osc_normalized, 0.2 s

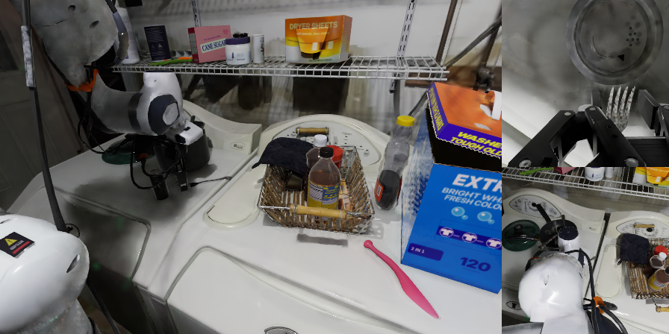R 465 174 11, 3 6 -100, 67 74 7, 39. Camera -18 -371 463, 74 45 -51, 49 -87 -6

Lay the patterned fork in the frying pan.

[-0.008, -0.004, 0.000, 0.024, 0.024, 0.022, 0.17]
